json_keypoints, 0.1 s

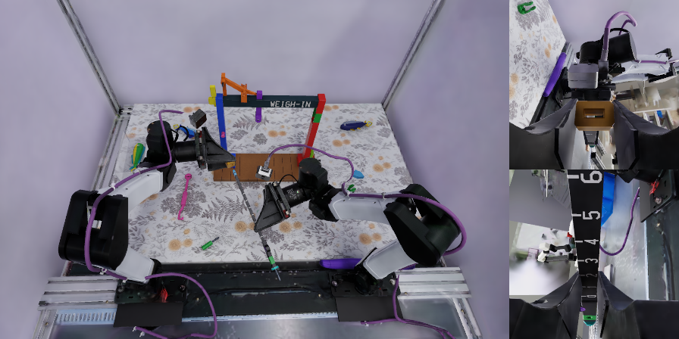R 110 7 199, -38 92 -6, 29 6 -95, 16. L 280 77 259, 14 -99 -2, -29 -6 96, 34. Camera -199 42 899, 57 -4 -82, -3 -100 2
{"right": {"points": [155.3, -103.3, 206.1, 104.5, 6.4, 216.2, 115.0, 8.5, 181.9]}, "left": {"points": [263.1, 195.6, 262.3, 272.0, 75.1, 285.1, 287.4, 78.5, 233.6]}}

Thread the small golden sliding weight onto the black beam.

{"right": {"points": [155.3, -103.3, 206.1, 106.8, 6.9, 208.6, 112.6, 8.1, 189.5]}, "left": {"points": [258.1, 192.6, 260.5, 269.8, 72.9, 266.1, 275.6, 74.2, 247.0]}}
